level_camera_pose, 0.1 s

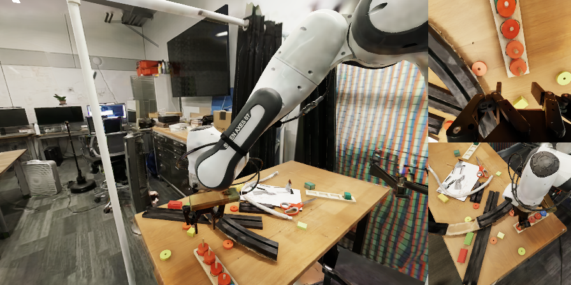R -43 430 536, -1 100 2, -95 0 -31, 52. Camera 518, -1 24 97, 100 3 0
R489607384499600502405500469052

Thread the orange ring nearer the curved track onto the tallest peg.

R500605384501600500402501520052
